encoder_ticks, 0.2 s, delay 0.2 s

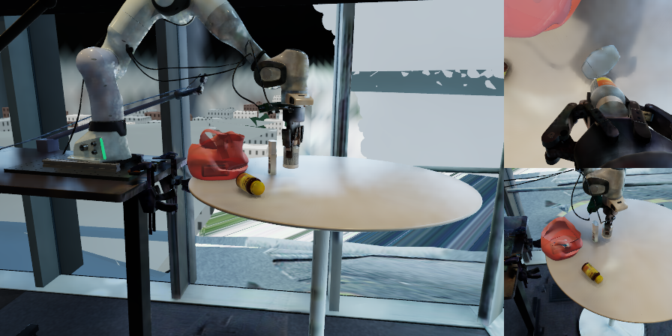R joints 9 39 -8 -99 7 136 18, 668 29 75, -1 2 -100, 33 94 1, 56. Camera 728 -1220 289, -16 97 -21, 99 16 0
2155,2493,1959,925,2131,3598,2258,56

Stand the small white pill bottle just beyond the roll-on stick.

2166,2527,1953,952,2126,3608,2286,17
